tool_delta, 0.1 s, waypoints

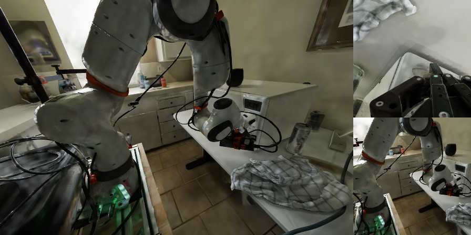R 341 423 506, 52 81 26, -72 26 65, 0. Camera 468, -4 41 91, 100 9 0

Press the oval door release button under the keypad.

R493499505498501499500
